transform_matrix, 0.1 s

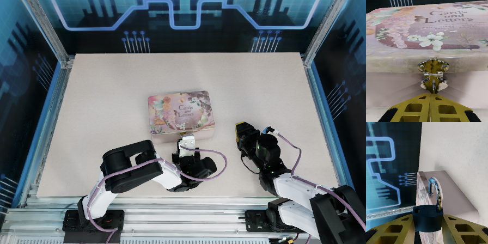R 299 -190 125, 89 34 -31, -27 -14 -95, 23. L 287 6 44, 96 14 -25, 14 -99 -4, 0. Camera -165 -5 967, 50 1 -86, 1 -100 -1
right matrix: 0.371 -0.275 0.887 0.299 -0.928 -0.141 0.345 -0.190 0.030 -0.951 -0.307 0.125; gripper: 0.023
left matrix: 0.253 0.138 0.958 0.287 -0.001 -0.990 0.143 0.006 0.967 -0.037 -0.250 0.044; gripper: 0.000

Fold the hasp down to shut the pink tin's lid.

right matrix: 0.371 -0.276 0.887 0.299 -0.928 -0.141 0.345 -0.191 0.030 -0.951 -0.308 0.125; gripper: 0.000
left matrix: 0.261 0.123 0.957 0.290 0.012 -0.992 0.124 0.003 0.965 -0.021 -0.260 0.044
